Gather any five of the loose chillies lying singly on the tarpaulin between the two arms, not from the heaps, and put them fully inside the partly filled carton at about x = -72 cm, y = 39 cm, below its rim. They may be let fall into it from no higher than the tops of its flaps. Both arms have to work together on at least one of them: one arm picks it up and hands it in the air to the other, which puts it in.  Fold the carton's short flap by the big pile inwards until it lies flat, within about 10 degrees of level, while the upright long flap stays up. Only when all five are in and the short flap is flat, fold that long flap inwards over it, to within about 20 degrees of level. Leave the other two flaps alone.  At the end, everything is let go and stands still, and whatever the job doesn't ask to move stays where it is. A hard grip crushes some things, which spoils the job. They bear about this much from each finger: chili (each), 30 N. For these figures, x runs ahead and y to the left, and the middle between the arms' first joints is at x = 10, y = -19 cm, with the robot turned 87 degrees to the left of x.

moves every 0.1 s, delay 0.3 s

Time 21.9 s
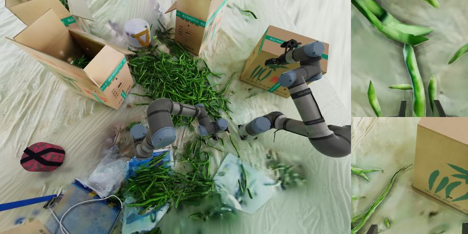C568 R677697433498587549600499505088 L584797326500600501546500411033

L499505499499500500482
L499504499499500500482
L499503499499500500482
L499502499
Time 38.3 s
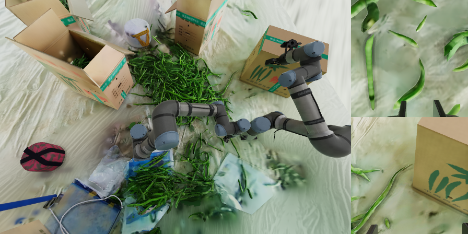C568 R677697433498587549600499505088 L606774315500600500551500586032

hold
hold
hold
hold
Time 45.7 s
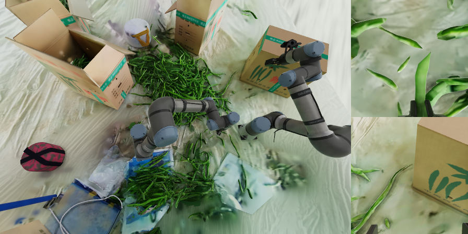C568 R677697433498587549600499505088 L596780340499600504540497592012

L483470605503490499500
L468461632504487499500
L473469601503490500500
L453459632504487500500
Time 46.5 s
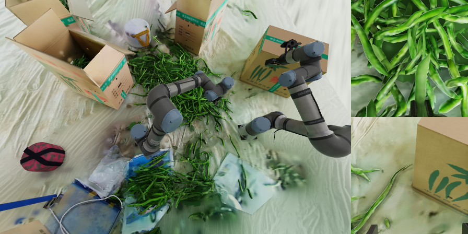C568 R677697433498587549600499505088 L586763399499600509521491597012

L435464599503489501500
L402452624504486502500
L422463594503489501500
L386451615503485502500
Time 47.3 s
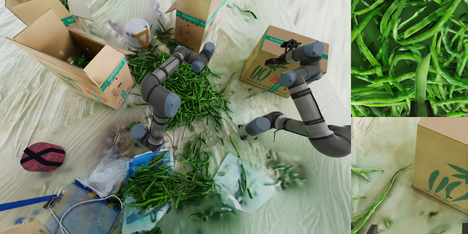C568 R677697433498587549600499505088 L549743454495599514501486599012

L390461565502488502500
L351449572503485504500
L383460552502488503500
L344449554502485504500
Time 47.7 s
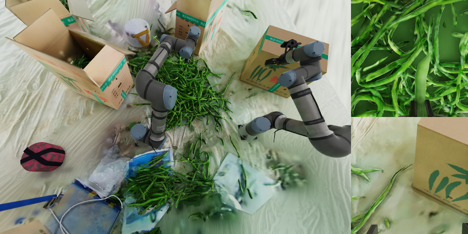C568 R677697433498587549600499505088 L521732475491598516490483598012

L379461538502488503500
L342450535502485504500
L378461523501489504500
L343451517501485505500
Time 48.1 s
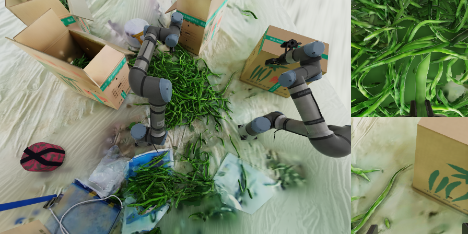C568 R677697433498587549600499505088 L488722489486598516480481596012

L380462510501489504500
L347453501501486505500
L383464497501489503500
L354454485500486504500
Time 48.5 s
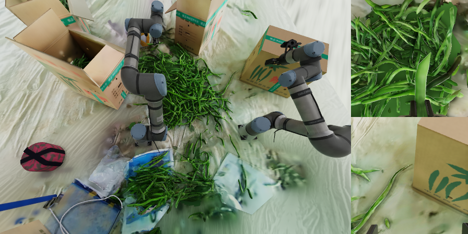C568 R677697433498587549600499505088 L455711495481597516470479593012

L389465486500489503500
L364457473500487504500
L397467476500490503500
L375460463499488504500
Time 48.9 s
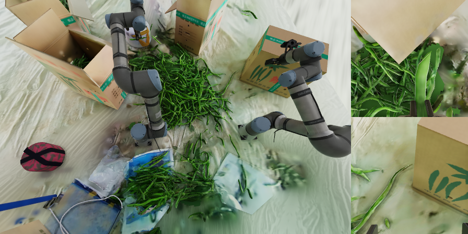C568 R677697433498587549600499505088 L422701494476596514461478589012

L406469469499491503500
L388463456499488504500
L379459443499487505500
L402467452499489504500
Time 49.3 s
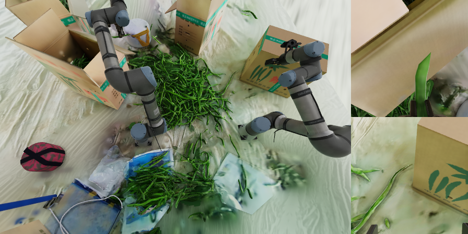C568 R677697433498587549600499505088 L394692487472595511453477585012

L398464443499488504500
L403465438498489504500
L406465434498489503500
L415468435498489503500
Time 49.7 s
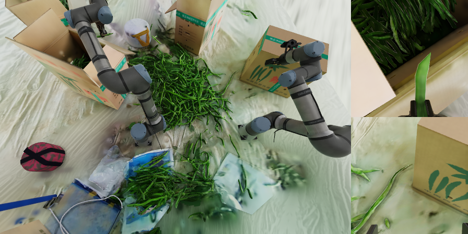C568 R677697433498587549600499505088 L369684476468595507446476581012

L430473444498491502500
L450480457499493502500
L468487472499496501500
L482493484
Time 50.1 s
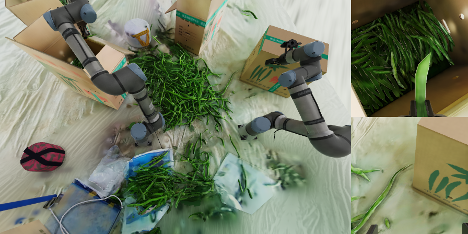C568 R677697433498587549600499505088 L347676461465594503440475576012

L491496492
L496498496
L498499498
hold
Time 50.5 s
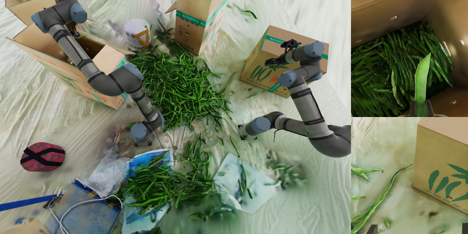C568 R677697433498587549600499505088 L339673454464593501437475574012

hold
hold
hold
hold
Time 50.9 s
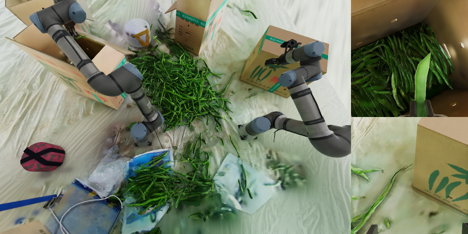C568 R677697433498587549600499505088 L338672454464593501437475574012

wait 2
L501501501500500500521
L501500501500500500521
L500500501500500500521
L500500500500500500521
L500500500500500500512
hold
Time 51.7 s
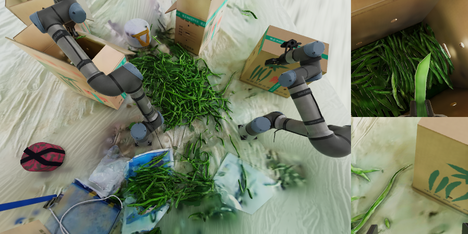C568 R677697433498587549600499505088 L339673454464593501437475574021

hold
hold
hold
hold
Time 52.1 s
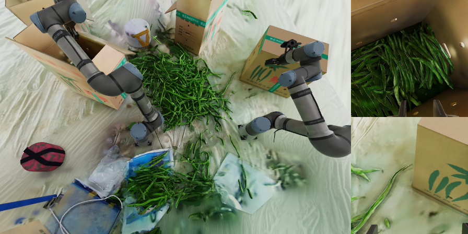C568 R677697433498587549600499505088 L339673454464593501437476574033

hold
hold
L504500502
L516502508500503500500
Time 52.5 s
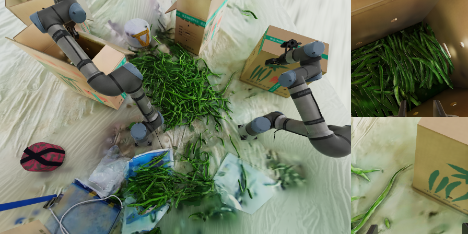C568 R677697433498587549600499505088 L339673454464593501437476574033

L535506518500508499500
L559511529499513498500
L586517539498520498500
L615523546498526497500
L596520537498521497500
L617524536497526497500
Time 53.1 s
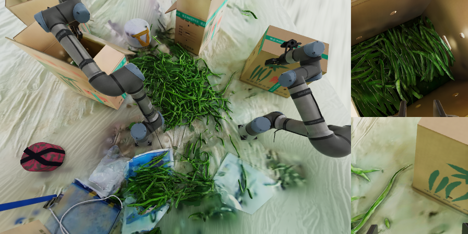C568 R677697433498587549600499505088 L348674459465594503443476578033

L639530532497530496500
L616525524497525497500
L642531518497530497500
L607524510498523498500
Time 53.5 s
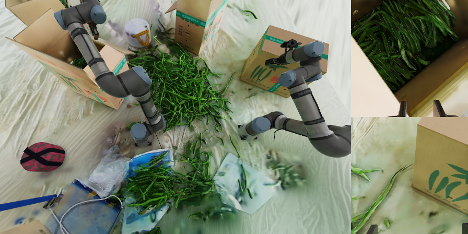C568 R677697433498587549600499505088 L375680469469595508459479589033

L637531503497529497500
L606525499497523498500
L639534488496530497500
L608527487497524498500
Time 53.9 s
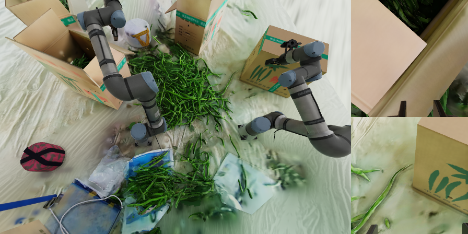C568 R677697433498587549600499505088 L405686473473596512480482596033

L641537471496532497500
L609529474497525498500
L640540454496533497500
L607531461497525498500
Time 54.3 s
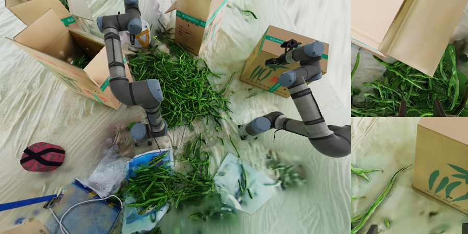C568 R677697433498587549600499505088 L435693471478596515502485599033

L635543436495533498500
L603533447496526499500
L626545419495534498500
L595535434496527499500
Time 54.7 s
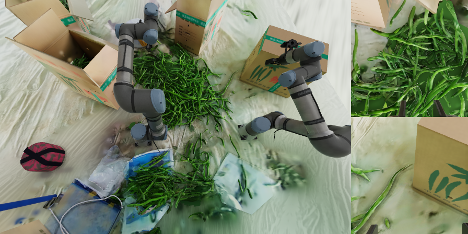C568 R677697433498587549600499505088 L465702462484597517525488596033

L614547405495535498500
L585537423496527499500
L599549392495535499500
L573538415496527499500
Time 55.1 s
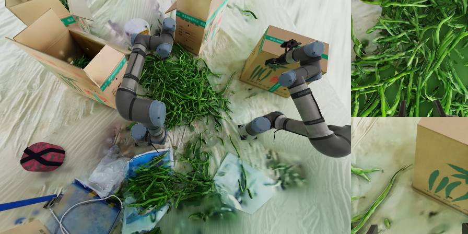C568 R677697433498587549600499505088 L492711445489598517548491587033

L582550384495534499500
L559539409496526499500
L564550378495534500500
L545539404496526500500
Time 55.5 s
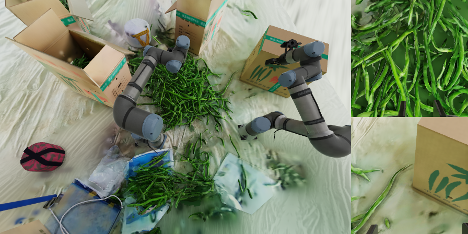C568 R677697433498587549600499505088 L514721422494599515569493572033

L545550376495533500500
L531539404496526500500
L527549378496532500500
L517538406497525500500
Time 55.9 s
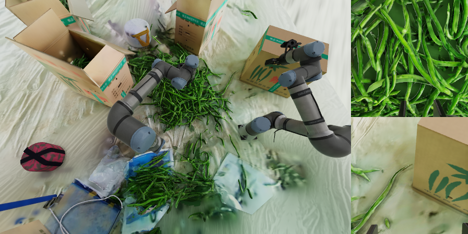C568 R677697433498587549600499505088 L528732397498599513585495553033

L511548383496531501500
L500556367495535501500
L497547390496529501500
L486552381495532501500
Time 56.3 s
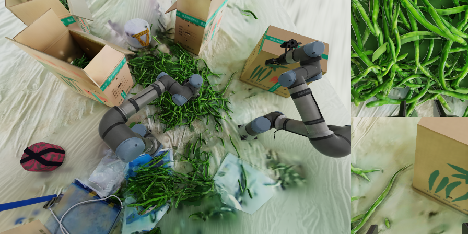C568 R677697433498587549600499505088 L534742371500600510595497532033

L475554381495533502500
L477543407496526501500
L469545406496528502500
L463544412496527502500
